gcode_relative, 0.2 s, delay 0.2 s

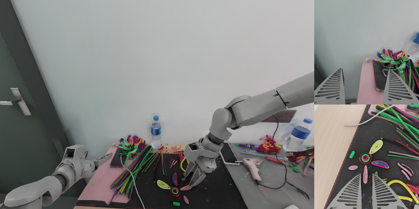R 392 -120 49, -7 30 -95, 97 25 1, 27. L 499 320 96, 88 -8 -47, -9 -100 0, 118. Base. Camera 41 27 615, 89 0 -46, 0 -100 0

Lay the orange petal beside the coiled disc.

T1 G91 G1 X-0.3 Y-0.1 Z-0.1 A0.0 B0.0 C0.0 S28.1
